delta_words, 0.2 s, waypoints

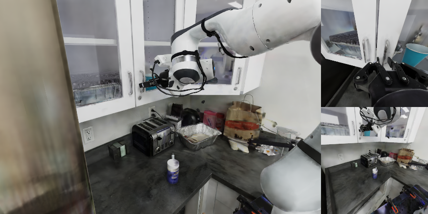R -83 163 785, -83 28 49, 50 -2 86, 36. Camera 738, 0 34 94, 100 0 0

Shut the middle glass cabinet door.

R right 3 up 9 near 1 tipleft 1 open 1
